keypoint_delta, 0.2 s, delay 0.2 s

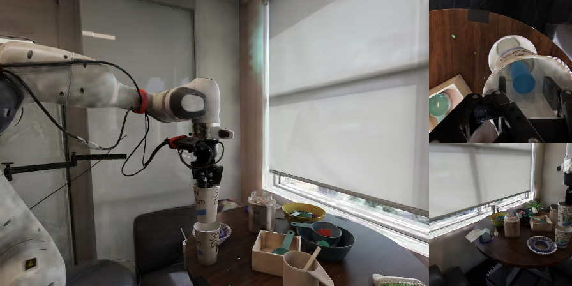R -29 201 663, 0 100 1, -62 0 78, 47. Camera 423, 0 7 100, 100 1 0

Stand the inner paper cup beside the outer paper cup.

R507488485503500496498500504
